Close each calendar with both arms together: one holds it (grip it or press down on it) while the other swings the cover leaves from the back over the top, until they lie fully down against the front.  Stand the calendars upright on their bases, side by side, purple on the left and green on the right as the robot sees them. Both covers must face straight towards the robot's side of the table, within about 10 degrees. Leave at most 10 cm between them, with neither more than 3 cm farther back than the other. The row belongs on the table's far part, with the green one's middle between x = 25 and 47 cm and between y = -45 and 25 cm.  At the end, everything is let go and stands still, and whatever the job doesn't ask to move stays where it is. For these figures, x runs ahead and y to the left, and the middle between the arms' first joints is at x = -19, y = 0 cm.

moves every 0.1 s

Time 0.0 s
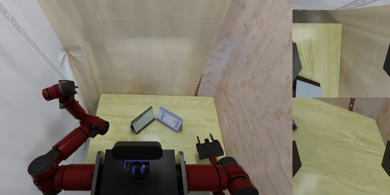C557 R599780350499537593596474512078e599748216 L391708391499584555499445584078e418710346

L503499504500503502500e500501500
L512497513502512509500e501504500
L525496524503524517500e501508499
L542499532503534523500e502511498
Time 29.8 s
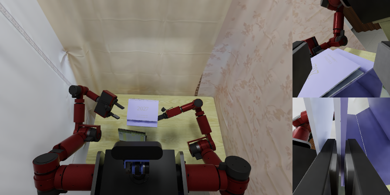C557 R512734360406516469504592539004e594754326 L460718364584508447454564438058e399739340

L496489501500503501500
L498494501
hold
hold
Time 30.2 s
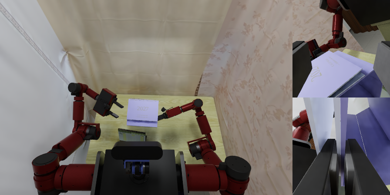C557 R512734360406516469504592539004e594754326 L460716364583509445453563439058e399736342

hold
R499501501e500500500
R497504505502501501497e498500500
R494507509505502501497e497500500
R490510513506502502497e495500500
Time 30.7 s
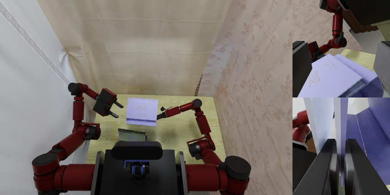C557 R510736364405517472503590544004e593754326 L460716364583509445453563439058e399736342

R487515516508503502497e493500500
R486518518510504501497e493500499
R485522518512503501497e492500500
R484525519514503501497e490499500
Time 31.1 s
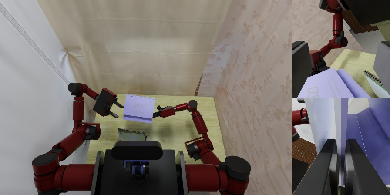C557 R503745372404519481504581559004e589754326 L460716364583509445453563439058e399736342

R483528519514503500497e490499500
R482531517515502498497e490499500
R483534515516501497497e489499500
R484534513516500497497e489499499
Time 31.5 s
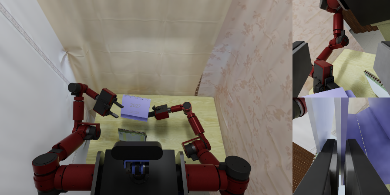C557 R496760380404526489508563577004e585754325 L460716364583509445453563439058e399736342

R484535511516500497497e489499499
R485535508515499496497e490499499
R487534505514498495497e491499499
R489531503514498496497e491499499
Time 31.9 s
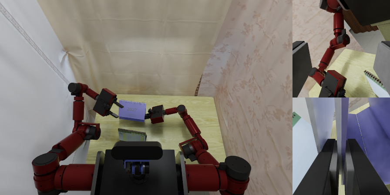C557 R490775384406534495510542590004e581753325 L460716364583509445453563439058e399736342

R490529501512497496497e492500498
R492526500510497496497e493499499
R493519500509498497497e495499499
R495514499506498497497e497500499
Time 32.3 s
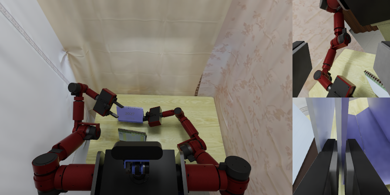C557 R487785384408540497509527596004e578753325 L460716364583509445453563439058e399736342

R498508498503498498497e498500500
R499502499e499500499
hold
hold
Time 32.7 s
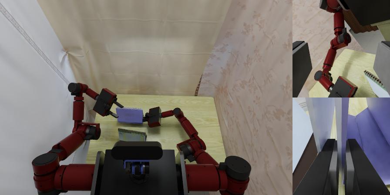C557 R487786384409541497508525597004e578753325 L460716364583509445453563439058e399736342

hold
hold
R500506500 L500499500494499505519
R500511500 L500498500487499509519
R500512500 L500498500485499510500
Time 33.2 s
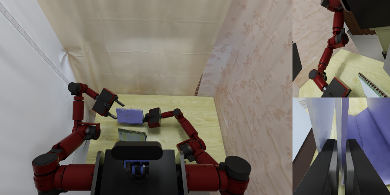C557 R487789384409541497508525597004e577753325 L460716364583509445449553432078e398735342

R500512500 L500498500485498510500
R500510500 L500498500485498510500
R500508500 L500498500485498510500
R500505501 L500498500485498510500
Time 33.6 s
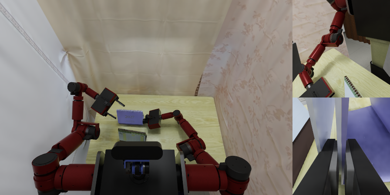C557 R487794384409541497508525597004e577752325 L460715364583509445445522420078e397735342

R500503501 L500498499485498510500
R500501500500501500516 L500498500486499509500
R500500500500501500516 L500498500486499509500
R505500499499499497509 L500498500485498510500
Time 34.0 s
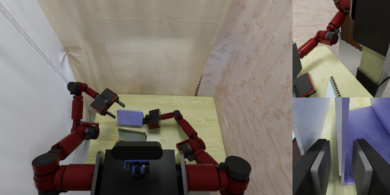C557 R487794383409542497508525597021e577753325 L460714364583509445445494416078e397735343

R511498500499498493500 L500498500485498510500
R513497501500498492500 L500498500485498510500
R513498501500498493500 L500498500486498509500
R508499501500499496500 L500499500492499505500
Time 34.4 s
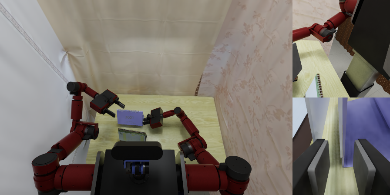C557 R492793383414551494508525597022e579751327 L460713364583509445450469419078e396735343

R507498501500500496507 L500499500493500505500
R509498500500499495507 L500499500490499507500
R509499501500499496500 L500499500491499506500
R507497501500500498510 L500499500491499506500
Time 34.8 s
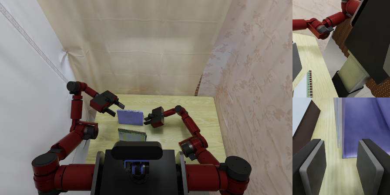C557 R495792383417555493508525597033e581751328 L460712364583509445455454424078e395734343

R505495500500500499510 L500499500491499506500
R505496500 L500499500493499505500
R504496500 L500499500494499504500
R504497500500500500510 L500499499494499504500
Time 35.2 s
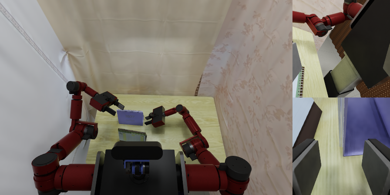C557 R497790383417556492508525597043e582751327 L460712364583510445460442429078e394734343

R504497500500500500510 L500499500494500504500
R503497500 L500500500495500503500
R503498500 L500499500496499503500e504500499
R503498500 L500500500496499503500
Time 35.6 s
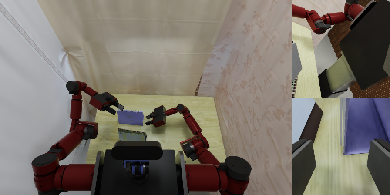C557 R498789383417556492508525597049e583752327 L460711364583510445464434434078e395734344

R503498500 L501499500496500502500
R502499500 L500499500497500501500
R502499500500501500509 L500499500498500501500
R502498500500500500509 L500500500497500502500
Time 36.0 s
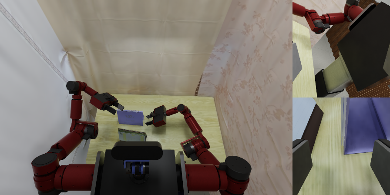C557 R499788383417556493508524597057e584752327 L460711364583509445466430437078e395734344

R502499500 L500500500497499502500
R502499501 L500500500498499502500
R502499501 L500500499497500502500
R502498500 L501500500497500502500
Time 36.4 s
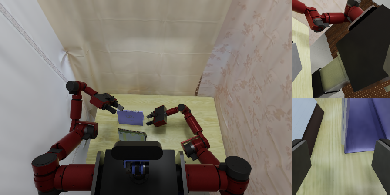C557 R499787383417556492507524597058e584752327 L460711364583509445469427440078e395734344

R502498500 L501500500498500502500
R502499500 L500499500497500502500
R502499500 L500499500497500502500
R502499500 L500500500498500502500
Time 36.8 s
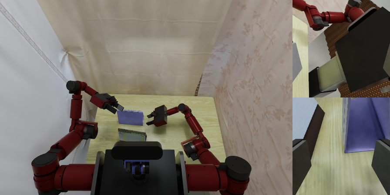C557 R500786383417556492507524597058e584752327 L460711364583510445471423443078e395733344

R502499500 L500500500498499501500
hold
hold
hold
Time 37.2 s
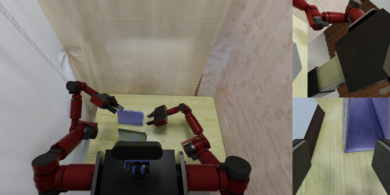C557 R500786383417556492507524597058e585752327 L460711364583509445472422444078e394734344

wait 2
R501501499500501500500e501503497
R503506495500502501500e504510490
R505511488501504502500e508519480
R506515480501505502500e512525469
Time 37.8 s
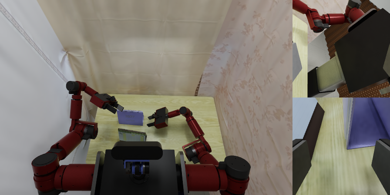C557 R502789380416554497511523597058e587758320 L460711364583509445472422444078e394734344

R507518471501505503500e515528462
R508516464501505504500e517528454
R507513456500505504500e517526449
R505508451500504504500e517522446
